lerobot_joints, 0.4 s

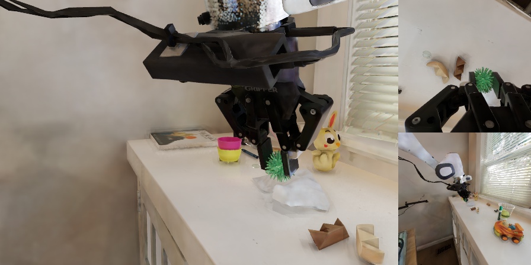R joints -12 -11 -1 -138 14 148 -29, 545 -110 122, 36 5 -93, -11 99 1, 28. Camera 217 -352 238, 63 75 -20, 77 -64 0
{"j1.pos": -12.3, "j2.pos": -10.7, "j3.pos": -1.0, "j4.pos": -137.9, "j5.pos": 14.4, "j6.pos": 147.8, "j7.pos": -29.1, "grip.pos": 33}

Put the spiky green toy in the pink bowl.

{"j1.pos": -11.2, "j2.pos": -5.7, "j3.pos": 3.8, "j4.pos": -132.6, "j5.pos": 8.2, "j6.pos": 147.8, "j7.pos": -17.4, "grip.pos": 0}
